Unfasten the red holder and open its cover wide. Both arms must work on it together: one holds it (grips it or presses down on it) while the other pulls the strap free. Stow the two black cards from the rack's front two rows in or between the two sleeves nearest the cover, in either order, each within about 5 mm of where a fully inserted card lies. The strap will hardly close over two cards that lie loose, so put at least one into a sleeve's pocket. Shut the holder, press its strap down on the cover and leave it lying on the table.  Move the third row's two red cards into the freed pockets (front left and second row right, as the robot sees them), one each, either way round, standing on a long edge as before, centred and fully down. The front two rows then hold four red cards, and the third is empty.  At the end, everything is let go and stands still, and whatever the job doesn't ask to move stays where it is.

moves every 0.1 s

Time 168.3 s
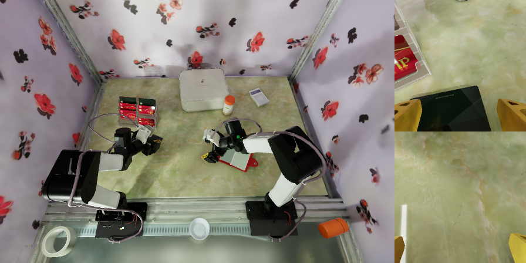C560 R505708346421560511516503599092 L446705360545555570584501446064

L483518502496479497500
L487520501497484498504
L491519500498490499500
L495517500500494499504
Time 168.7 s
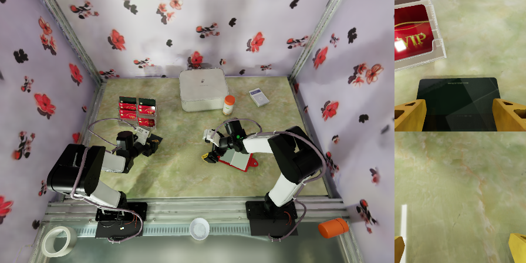C560 R505708346421560511516503599092 L442710360535557574591497459056

L498514500501497500504
L499513499
L499509498501499500504
L500507497
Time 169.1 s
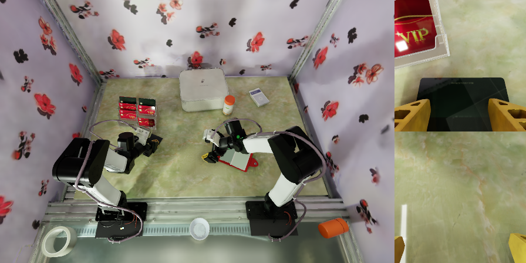C560 R505708346421560511516503599092 L442712361534556575592497460049

L505507494500501500505
L510507492499503501500
L514508490498504501500
L515509490498504501500
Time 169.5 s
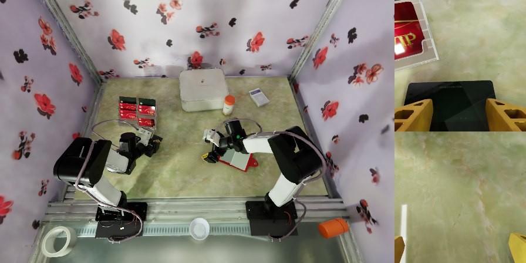C560 R505708346421560511516503599092 L446712361537555574590497457045

L509509491498502501500
L507508492498502501500
L506508492498502501500
L507508491498503501500
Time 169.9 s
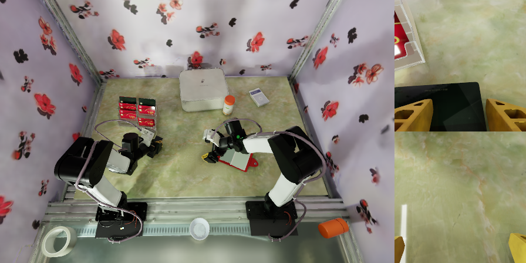C560 R505708346421560511516503599092 L448712360539555573589497454045

L508508491498503501500
L508508491498503501500
L509508491498503501500
L507508491498503501500
